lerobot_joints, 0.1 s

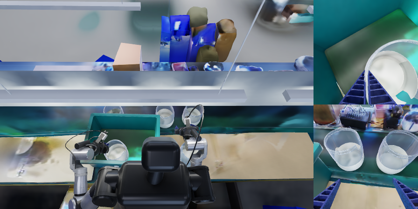R joints -10 -7 -7 -138 -15 86 -94, 441 -223 239, 81 12 -57, 15 -99 1, 103. L joints 11 33 29 -128 63 82 122, 329 327 177, 56 -33 -76, -54 -84 -3, 6. Camera -177 6 1416, 56 -2 -82, -2 -100 2
{"right_j1.pos": -10.3, "right_j2.pos": -7.1, "right_j3.pos": -7.3, "right_j4.pos": -138.1, "right_j5.pos": -14.7, "right_j6.pos": 86.0, "right_j7.pos": -93.7, "right_grip.pos": 100, "left_j1.pos": 11.0, "left_j2.pos": 32.9, "left_j3.pos": 29.3, "left_j4.pos": -127.5, "left_j5.pos": 63.5, "left_j6.pos": 82.1, "left_j7.pos": 122.1, "left_grip.pos": 6}

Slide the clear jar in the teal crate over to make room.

{"right_j1.pos": -10.3, "right_j2.pos": -7.1, "right_j3.pos": -7.3, "right_j4.pos": -138.1, "right_j5.pos": -14.7, "right_j6.pos": 86.0, "right_j7.pos": -93.7, "right_grip.pos": 100, "left_j1.pos": 11.2, "left_j2.pos": 32.6, "left_j3.pos": 29.0, "left_j4.pos": -126.6, "left_j5.pos": 63.1, "left_j6.pos": 81.6, "left_j7.pos": 122.8, "left_grip.pos": 0}
